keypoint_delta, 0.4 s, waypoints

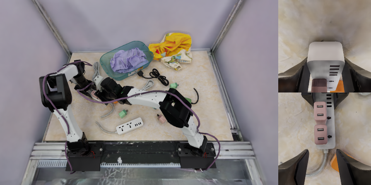R -232 750 403, -71 58 40, 50 0 87, 51. L -346 842 474, 0 100 -2, 48 1 88, 49. Camera 857, -3 87 49, 100 3 0

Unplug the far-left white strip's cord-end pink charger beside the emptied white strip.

R470540516498500490499500500 L500500500480499464520501537
